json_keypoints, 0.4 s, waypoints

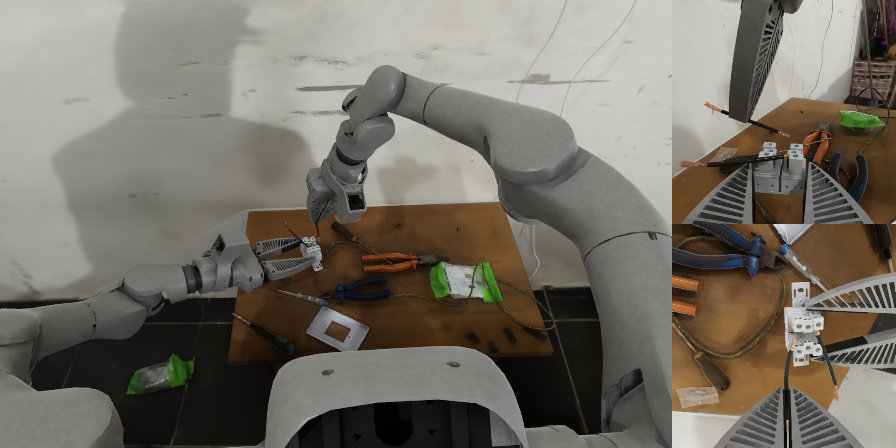R 646 55 157, 23 31 -92, -31 92 23, 3. L 587 88 110, 43 -85 -30, -90 -44 -5, 47. Camera -58 24 917, 67 -1 -75, -5 -100 -3
{"right": {"points": [618.5, 17.2, 267.6, 649.6, 44.0, 154.3, 642.4, 65.0, 159.6]}, "left": {"points": [534.8, 189.7, 145.5, 556.6, 72.9, 108.1, 616.7, 102.3, 111.2]}}

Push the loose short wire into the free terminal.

{"right": {"points": [617.1, 20.2, 266.6, 647.3, 48.9, 153.7, 641.0, 67.3, 158.4]}, "left": {"points": [532.9, 189.1, 143.7, 573.3, 81.7, 106.6, 595.1, 92.2, 107.7]}}
